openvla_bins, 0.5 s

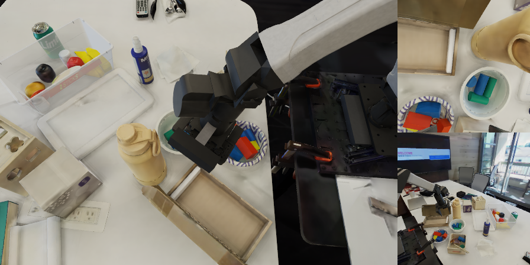R 26 -8 602, -29 45 85, -81 -59 3, 73. Camera 723, 0 -45 -89

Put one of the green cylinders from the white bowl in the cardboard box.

109 90 165 98 143 165 247
